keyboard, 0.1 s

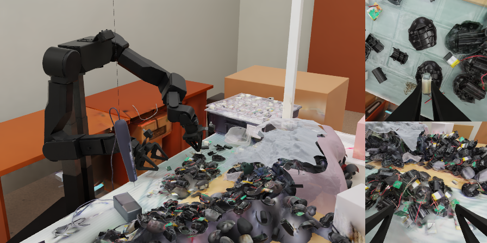R -86 719 1496, 88 35 -33, -34 -3 -94, 99. L 69 749 1705, 31 95 4, -30 14 -94, 14. Camera 804, 0 34 94, 100 0 0

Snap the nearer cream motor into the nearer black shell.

L> x14
